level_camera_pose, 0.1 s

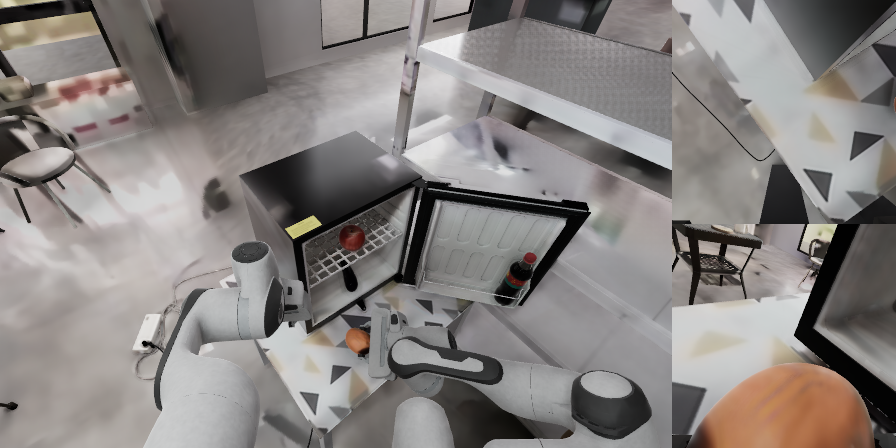R 73 1005 466, -81 53 26, 11 -29 95, 72. L -165 768 403, 1 100 -1, 100 -1 7, 78. Camera 1082, -1 71 70, 100 1 0
R518751366419553526511471595072 L459692351501600499600499507078

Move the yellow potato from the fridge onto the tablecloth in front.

R519756367420555525509470595032
